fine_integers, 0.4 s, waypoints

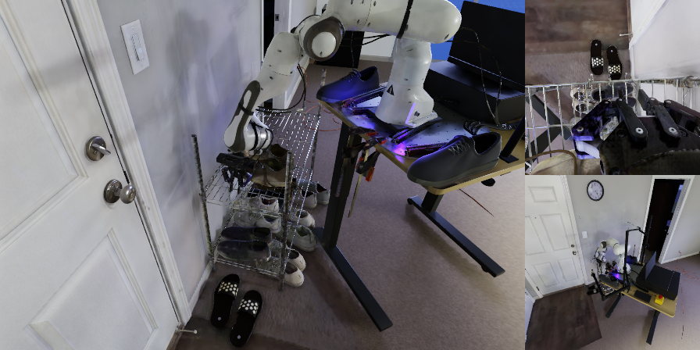R 579 -191 -285, 22 18 -96, 75 -66 5, 32. Camera 827 752 570, -29 -73 -62, -93 37 0
57895,-19134,-28459,-27643,-12703,-4284,3164

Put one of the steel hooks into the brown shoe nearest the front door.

62175,-16022,-32054,-27636,-13246,-4129,3115
